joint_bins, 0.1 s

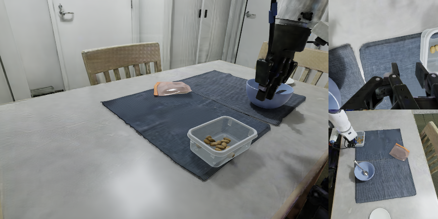R joints -29 -7 31 -162 24 158 -13, 377 8 120, 4 10 -99, 13 99 10, 32. Camera 186 514 314, 67 -59 -46, -64 -77 5

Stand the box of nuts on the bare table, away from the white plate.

130 132 129 130 121 128 135 92
